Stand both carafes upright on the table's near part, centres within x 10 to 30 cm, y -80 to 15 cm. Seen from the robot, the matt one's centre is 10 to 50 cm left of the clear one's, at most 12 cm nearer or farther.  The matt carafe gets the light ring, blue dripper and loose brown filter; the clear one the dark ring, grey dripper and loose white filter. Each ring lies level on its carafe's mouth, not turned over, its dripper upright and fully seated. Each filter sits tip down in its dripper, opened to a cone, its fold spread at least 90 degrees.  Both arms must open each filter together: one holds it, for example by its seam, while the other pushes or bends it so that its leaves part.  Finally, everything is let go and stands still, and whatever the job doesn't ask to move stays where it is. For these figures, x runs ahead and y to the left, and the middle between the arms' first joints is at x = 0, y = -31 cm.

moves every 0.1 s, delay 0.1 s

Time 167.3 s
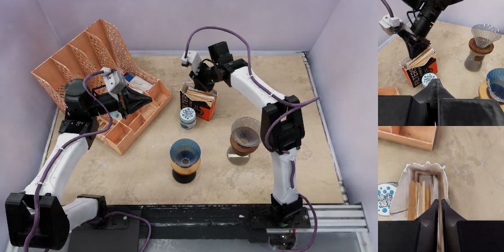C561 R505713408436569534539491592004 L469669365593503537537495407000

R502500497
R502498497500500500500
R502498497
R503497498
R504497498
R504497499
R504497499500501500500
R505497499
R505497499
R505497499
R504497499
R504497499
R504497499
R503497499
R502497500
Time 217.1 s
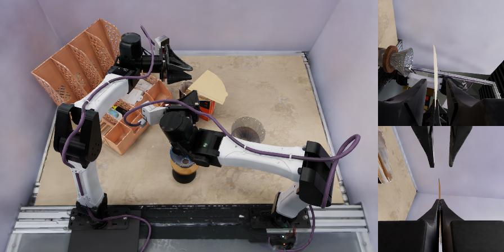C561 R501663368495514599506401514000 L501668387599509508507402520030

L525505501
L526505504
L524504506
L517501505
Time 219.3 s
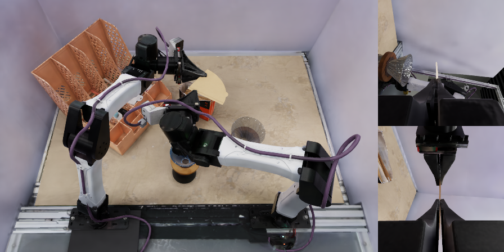C561 R501663368495514599506401514007 L513669386599511508509402520000

L498500497
L498500496
L498500495
L498500495
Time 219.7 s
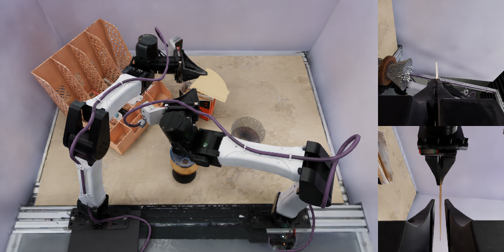C561 R501663368494514599506401514014 L513670388599511511509402520000

R501500500501499501500 L498500496
R501500499501497501500 L499501496
R504500496501493502500 L499501498
R507502494500490502500 L499501499
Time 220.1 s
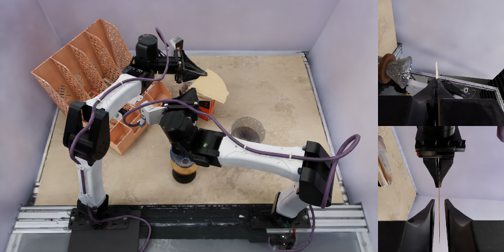C561 R500662368492513599507401514014 L513669387599511509509402520000

R512500491501487502500
R514495490501486503500
R515496489502485503500
R515498490502485502500
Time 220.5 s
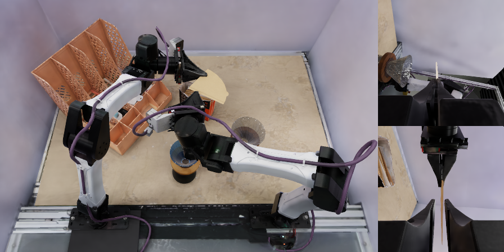C561 R503663365480513597507401514014 L513669386599511508509402520000

R515500492501487501500
R515501493501488501500
R512501495501492501500
R511504497501494500500
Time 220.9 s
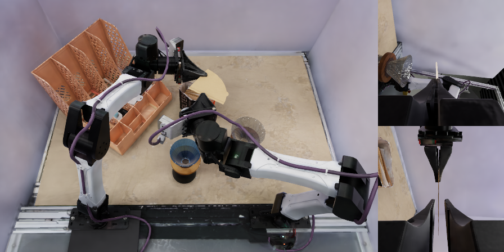C561 R507661362468511594507401514014 L513669386599511508509402520000

R507505499500497499500
R505506500
R504505500
R504505500
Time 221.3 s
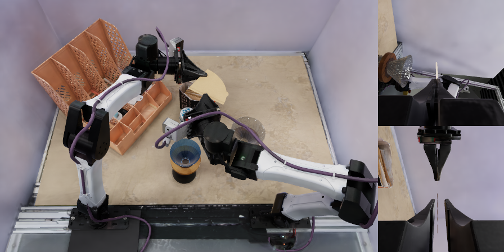C561 R509661361465510593507401513014 L513670386599511508509402520000

R505505500
R505505500
R505504500
R504503501
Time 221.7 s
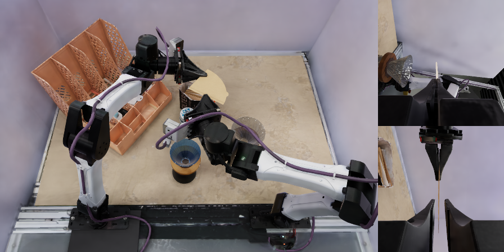C561 R509662361464510593507401514014 L513670386599511508509402520000

R502502500
hold
hold
hold
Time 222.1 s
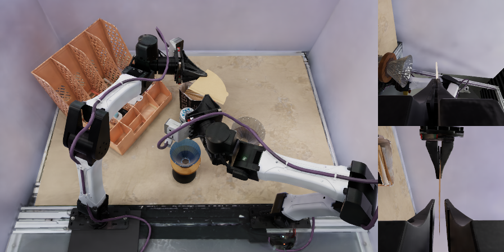C561 R510662362465510593506401514014 L513670386599511508509402520000

hold
R500500501
hold
R500501502
R501501502
R501501502500500500487
R501501502500500500487
R500500501500500500492
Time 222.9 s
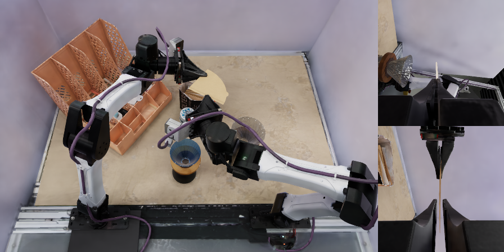C561 R510663362465511593506401514004 L513670386599511508509402520000

hold
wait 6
L500500499500500500524
L500500499500500500524
L500500499500500500521
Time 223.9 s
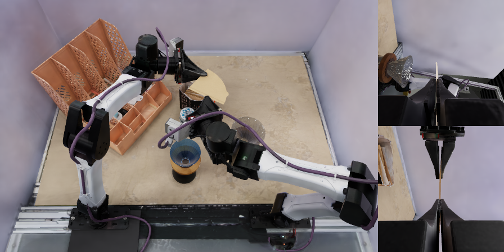C561 R510663362465511593506401514000 L513670386599511508509402520013

hold
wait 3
L496498500
L492498500
L482495497501501499500
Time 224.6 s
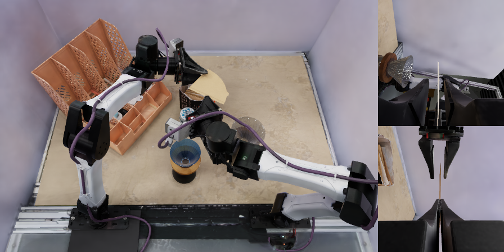C561 R510663362465511593506401514000 L513670386599511508509403520024

L473492494502502499500
L464486493509502496476
L461478491516502493476
L470483484525502487486
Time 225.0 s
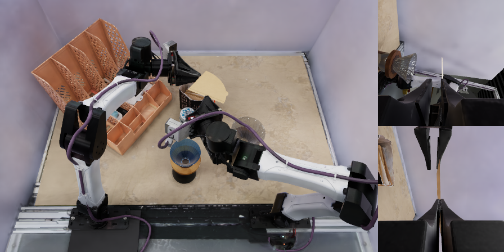C561 R510663362464511593506401514000 L506673387599511509509403522008

L480492478531502483500
L489505475528502482500
L492511476524502482500
L495510484515502486500
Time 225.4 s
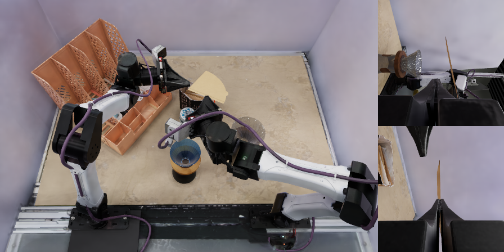C561 R510663362464511593506401514000 L499676382599497512497400503000

L497515491506501491500
L499509496501501495500
L499502498501501497500
hold
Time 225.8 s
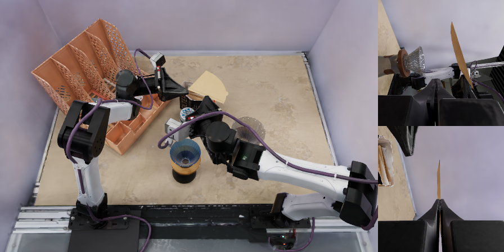C561 R510663362464511593506401514000 L498680379599488510489401496000

hold
L501502502
L501503502
L501504503
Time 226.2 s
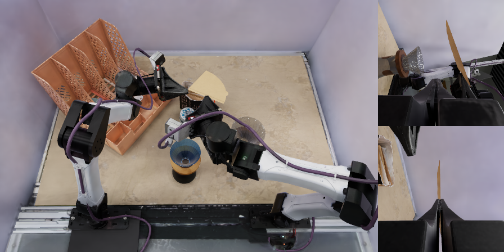C561 R510663362464511593506401514000 L498679379599487509487401494000

L501502503
hold
L500497501
L500496500
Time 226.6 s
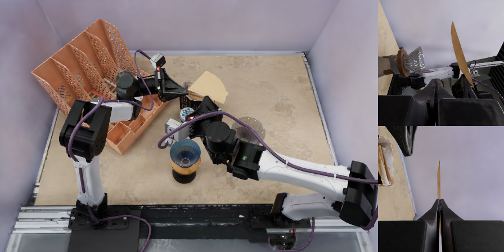C561 R510663362464511593506401514000 L498681379599487509487401496000

L500496500
L500496500
L500496500
L500497500
L500498500
hold
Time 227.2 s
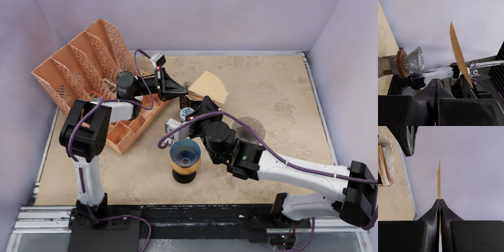C561 R510663362464511593506401514000 L498681379599487509487401496000

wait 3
L507499500
L513500501
L525499502500499500500
R500499499500500499500 L536501503500498501500
R499499498501499495500 L539498506498496501500
R499499497501499492500 L536495509498494502500
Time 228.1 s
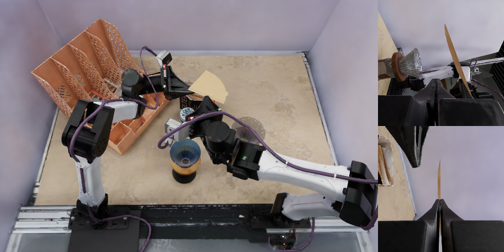C561 R510663362464511593506401514000 L505677378599486506486401492000

R498499495501498487500 L522488512497493503500
R498499494501497483500 L511481513497492503500
R497500492500497478500 L503478510498492503500
R497502491500496474500 L499473505500492503500
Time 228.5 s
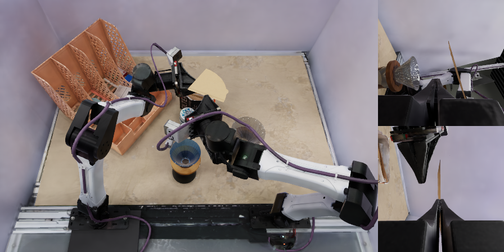C561 R509661362464512592497401512000 L512675379599488509488401494000

R497503490501496471500 L495473500503493502500
R498506489501496468500 L493477498503493502500
R498507489501496465500 L490482498503493502500
R498506488501495464500 L488486498502493503500
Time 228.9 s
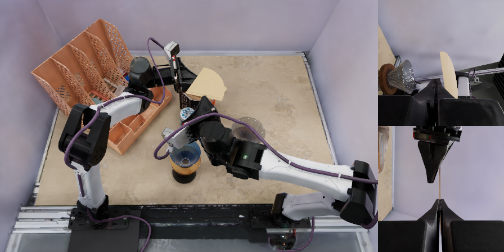C561 R507660359463519591474404510000 L512668379599489513490401492000

R499506488501495463500 L485488495502494503500
R500507488501495462500 L482489494501493503500
R500508488501496463500 L479492492501493503500
R501508489501496463500 L479496490500493503500
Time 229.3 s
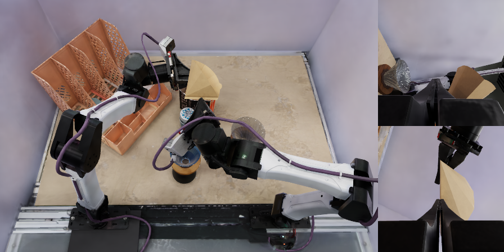C561 R505659356465528589447416505000 L508662378598489516491401488000

R502508490501497465500 L479499488499494504500
R504507490501497466500 L480500487499494504500
R505506491502497470500 L482502487499494504500
R505505491502498472500 L484504488499495503500
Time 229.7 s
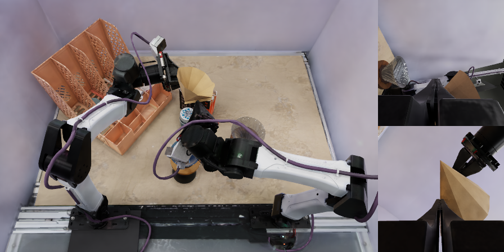C561 R502660354470536588425433501000 L503658374598491519493401486000

R506505493502498476500 L487507490498495503500
R505504494501499480500 L490509492498495503500
R506505496501500485500 L492510495498496503500
R506504497501501488500 L494509496498497502500
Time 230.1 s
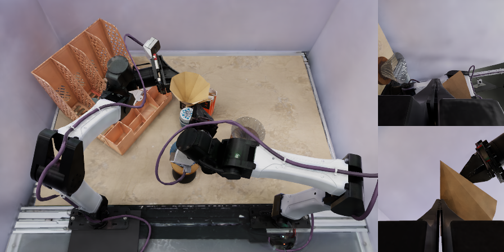C561 R502660352473540588415447498000 L500657371597492522495401485000

R506504498501501491500 L495509497498497502500
R506504498500501492500 L496509498498498502500
R506503498500501494500 L496509498498498502500
R505503498500501494500 L496508498
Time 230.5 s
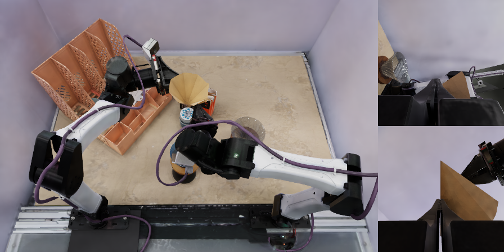C561 R502660352475541588413451498000 L499657370597492523495401486000

R504503498500501495500 L496507498
R503502498501500497500 L497506498
R502500499 L498504500
L499503501
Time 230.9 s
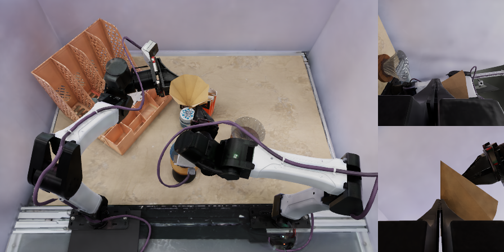C561 R503661351477542588411455498000 L499658369597494523497401486000

L499503501
L500502501
hold
hold
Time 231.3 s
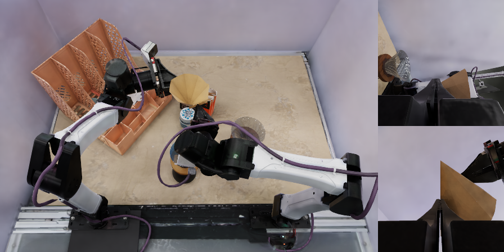C561 R503661351478541588410455498000 L498659370597494524497401487000

hold
L497500499
L494500498501501500500
L486502497
L480502496502503500500
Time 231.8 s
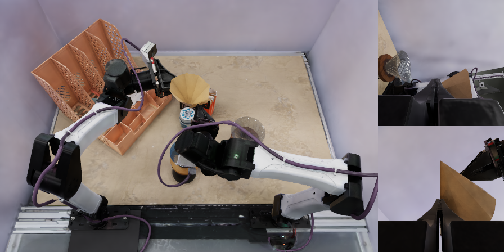C561 R503661351477541588411455498000 L497659370597494525498401487000

R499504496499500499500 L469503495504501500534
R498505491 L461502494506500501534
R497511479497498498500 L452501486513496503528
R497516470496498497500 L447497479521494506500
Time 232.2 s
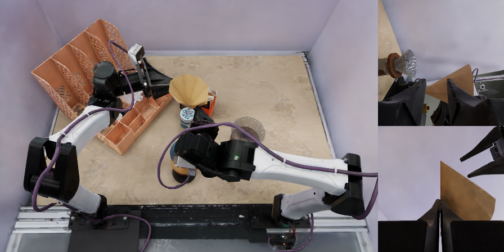C561 R502661349476541588411455497000 L487662372595496530499401487033

R498522462494497495500 L442497469529493509500
R499526458494498494500 L439497465534494512500
R501528460494499494500 L442503469532493513500
R502529463495501494500 L447506475530493513500
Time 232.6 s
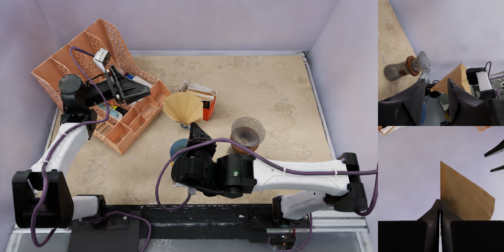C561 R499665336469545584411456491000 L466660365591493541510408463034

R503530471496502495500 L463509484521495510500
R504531477498503496500 L474508490514497508500
R505530484499504497500 L489505494508501505500
R506532489500505497500 L496504495504502503500
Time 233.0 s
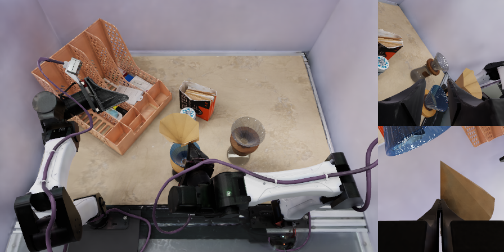C561 R497673326468549581410457490000 L453661361587492549523418447034

R505526494500505496500 L500503497502503502500
R505521497501504496500 L501504498501503501500
R505512499501503497500 L500503499
R505508501501503497500 L500503499
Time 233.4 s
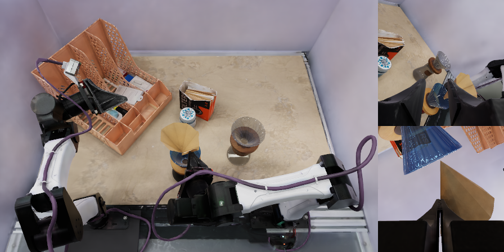C561 R498680323470551581409458492000 L452661360587492548524421444034

R504505501501502497500 L500504500
R503504502502502497500 L500504501
R503504502502502497500 L500504502497500499500
R503504502502502497500 L500502501497500499500
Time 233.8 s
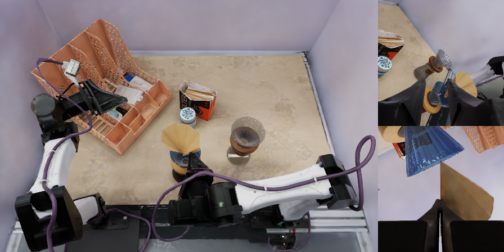C561 R498680323470551581409458493000 L452662360588492546524422442034

R503504501501502497500
R503504501501501497500
R503502501
hold
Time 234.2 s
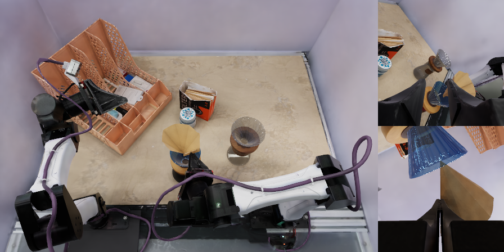C561 R498681323472551582409460494000 L452662360588492546523421443034

hold
hold
hold
hold
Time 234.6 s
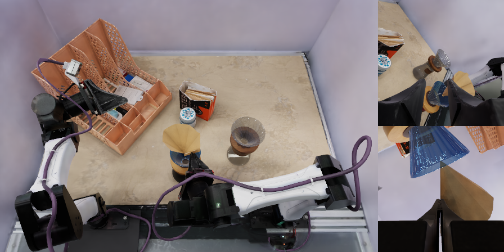C561 R499682323473550582408461494000 L452662360588493546523420444034

hold
hold
R500501500
R500503501500500502500
R502508502
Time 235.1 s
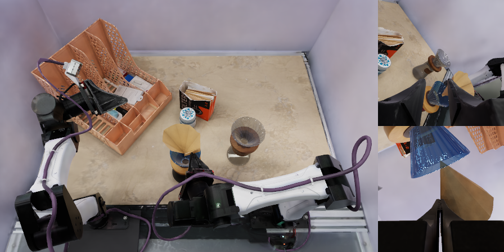C561 R499682323473550582408461494000 L452662360588493546523420444034

R502511502499500503500
R501511502499500504500
R500509501499500504500
R498507501499500504500
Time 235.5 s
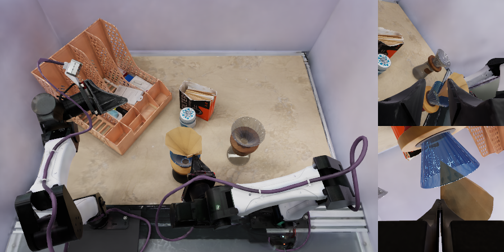C561 R501687323474551582407463493000 L452662360588493546523420444034

R498504500499499503500
R497501500499499503500
R497499500499499503500
R497497500499499503514
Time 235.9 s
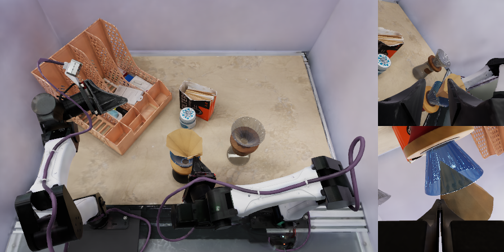C561 R501689323474551582407463493000 L452662360588493546523420444034

R497497500499500503509
R497497500499500503509
R498496500
R498496500
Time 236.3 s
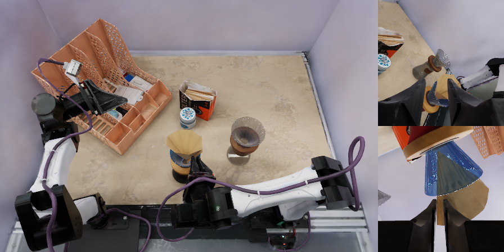C561 R501689323474551582407463493010 L452662360588493546523420444034

R498497500
R498497500
R498499500
hold
